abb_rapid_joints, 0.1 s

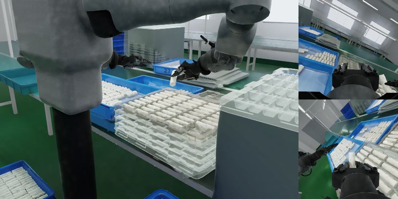R joints 48 19 -106 102 102 -20 -41, 438 -114 276, 13 88 -46, 67 -42 -61, 24. L joints 40 -39 32 -136 -65 -8 -60, 448 63 307, 94 -24 -24, -12 -89 44, 43. Camera -456 -790 567, 69 64 -33, 68 -73 0
T_ROB_R: MoveAbsJ [48.2,19.2,-106.2,101.7,101.5,-20.5,-40.8], vmax, fine, tool0;
T_ROB_R: g_MoveTo 23.7;
T_ROB_L: MoveAbsJ [40.3,-39.0,32.3,-136.0,-65.0,-8.0,-60.1], vmax, fine, tool0;
T_ROB_L: g_MoveTo 42.9;

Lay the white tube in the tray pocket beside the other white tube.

T_ROB_R: MoveAbsJ [54.7,10.3,-107.7,102.6,87.2,-26.4,-48.3], vmax, fine, tool0;
T_ROB_R: g_MoveTo 7.4;
T_ROB_L: MoveAbsJ [40.9,-35.9,31.1,-136.8,-66.5,-9.4,-58.3], vmax, fine, tool0;
T_ROB_L: g_MoveTo 44.6;
